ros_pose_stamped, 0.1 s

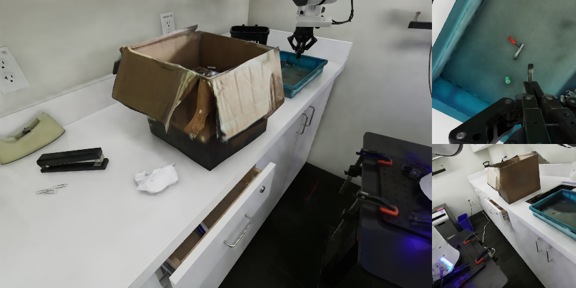R 537 -495 79, 0 0 -100, 94 35 0, 5. Camera 398 623 439, 35 -68 -64, -89 -45 -1
pose: {position: {x: 0.5366, y: -0.4952, z: 0.0789}, orientation: {x: -0.568, y: -0.823, z: 0.000, w: 0.002}}
gripper: {position: 0.0049}

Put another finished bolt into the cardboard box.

pose: {position: {x: 0.5348, y: -0.4909, z: 0.0852}, orientation: {x: -0.570, y: -0.821, z: -0.001, w: 0.003}}
gripper: {position: 0.0000}
